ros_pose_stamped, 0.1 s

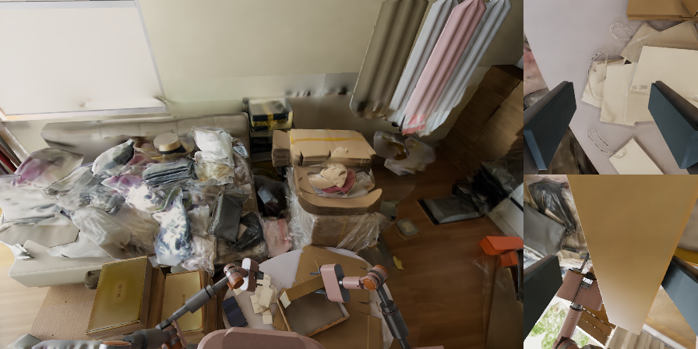R 419 -217 274, 29 53 -80, -82 -29 -49, 71. L 488 36 97, 24 -46 -85, -96 2 -28, 53. Camera -60 5 1428, 70 4 -71, 7 -100 1
right_pose: {position: {x: 0.4188, y: -0.2171, z: 0.2742}, orientation: {x: -0.804, y: 0.502, z: 0.021, w: 0.318}}
right_gripper: {position: 0.0706}
left_pose: {position: {x: 0.4883, y: 0.0359, z: 0.0969}, orientation: {x: 0.649, y: -0.712, z: 0.260, w: 0.071}}
left_gripper: {position: 0.0526}

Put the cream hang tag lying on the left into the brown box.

right_pose: {position: {x: 0.4600, y: -0.1967, z: 0.2818}, orientation: {x: -0.822, y: 0.547, z: 0.055, w: 0.148}}
right_gripper: {position: 0.0717}
left_pose: {position: {x: 0.4842, y: 0.0726, z: 0.0895}, orientation: {x: 0.756, y: -0.620, z: 0.202, w: 0.055}}
left_gripper: {position: 0.0626}
